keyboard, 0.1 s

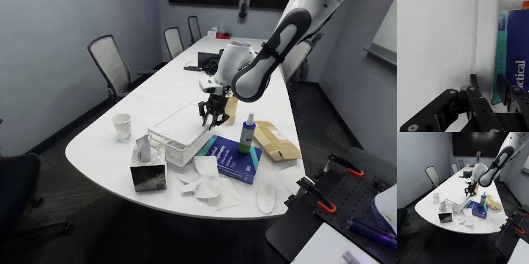R 59 452 685, -23 97 9, 84 24 -48, 29. Camera 597, 3 58 81, 100 -4 0

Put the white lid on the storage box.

> a1 f3 s2 x29
